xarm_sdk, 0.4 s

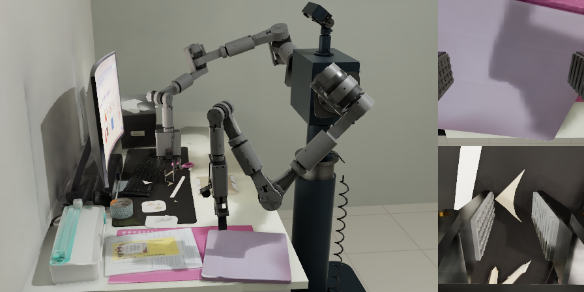R 511 -123 26, 1 0 -100, 100 2 1, 31. L 367 435 123, -4 0 -100, 2 -100 0, 81. Camera 512 1774 851, -10 -93 -34, -99 10 0
right.set_servo_cartesian([510.8, -123.2, 25.7, 179.4, 0.2, 91.3])
right.set_gripper_position(323)
left.set_servo_cartesian([366.7, 434.6, 123.0, 179.9, 2.4, 1.0])
left.set_gripper_position(850)

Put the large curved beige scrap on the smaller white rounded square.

right.set_servo_cartesian([508.6, -122.2, 22.8, 179.4, 0.2, 91.3])
right.set_gripper_position(339)
